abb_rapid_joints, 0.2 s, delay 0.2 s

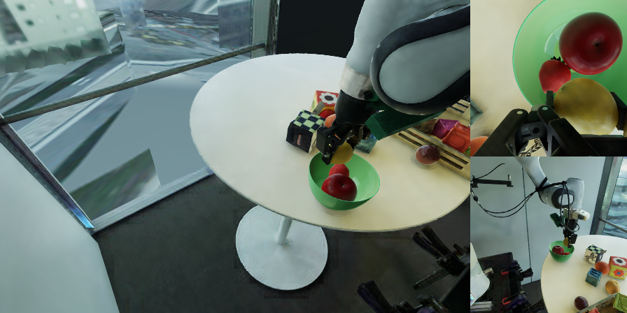R joints 7 9 -2 -134 1 142 15, 514 39 108, 0 -1 -100, 16 99 -1, 56. Camera 322 443 506, 57 -39 -72, -56 -83 0
MoveAbsJ [7.0,9.4,-2.5,-134.3,0.7,142.5,14.8], vmax, fine, tool0;
g_MoveTo 55.8;

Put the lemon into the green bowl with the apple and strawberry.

MoveAbsJ [6.9,13.7,-2.3,-134.2,1.3,146.8,14.5], vmax, fine, tool0;
g_MoveTo 15.2;
